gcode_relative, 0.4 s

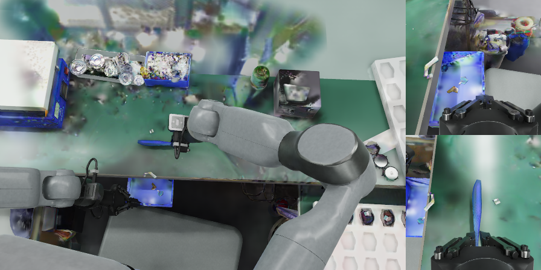R 442 30 34, -1 36 -93, 97 21 8, 11. L 248 87 -51, 12 -63 -77, -98 -19 0, 2. Camera 132 -136 1184, 30 7 -95, 23 -97 0

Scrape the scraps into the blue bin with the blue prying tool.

T1 G91 G1 X63.5 Y11.2 Z-10.9 A0.1 B0.1 C0.6 S0.0
T2 G91 G1 X0.0 Y0.0 Z0.0 A0.0 B0.0 C0.0 S0.0
